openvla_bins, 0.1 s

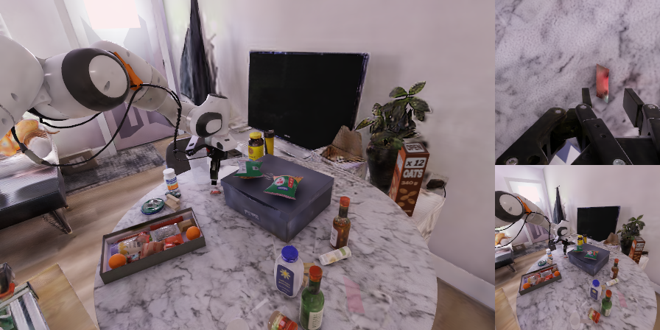R -135 61 999, -11 87 48, 1 -48 88, 38. Camera 588, -6 -88 -47

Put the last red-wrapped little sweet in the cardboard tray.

128 132 130 128 128 128 112
